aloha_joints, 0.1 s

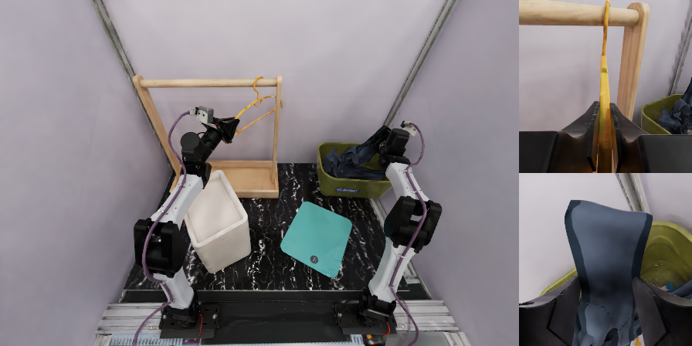R joints -17 121 112 -2 7 26, 613 -491 292, 90 -39 -20, -43 -80 -42, 55. L joints -8 102 92 37 26 -17, 519 145 476, 73 -55 41, -62 -78 6, 11. Camera -115 55 869, 69 0 -73, -1 -100 -1
[-0.145, 1.775, 1.614, 0.638, 0.448, -0.295, 0.12, -0.289, 2.114, 1.948, -0.040, 0.118, 0.460, 0.64]

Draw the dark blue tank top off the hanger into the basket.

[-0.145, 1.775, 1.614, 0.638, 0.448, -0.295, 0.00, -0.310, 2.122, 1.819, -0.010, -0.008, 0.722, 0.44]
